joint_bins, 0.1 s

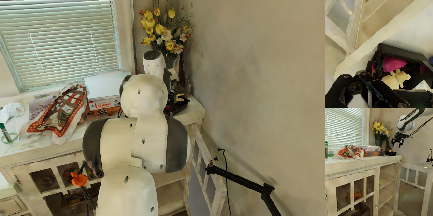R joints -39 24 1 -87 -10 136 27, 599 -506 123, 25 -33 -91, 85 52 4, 75. Camera -123 -2 718, 67 -46 -58, -57 -82 0

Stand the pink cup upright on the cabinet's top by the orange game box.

129 132 127 135 128 125 130 216
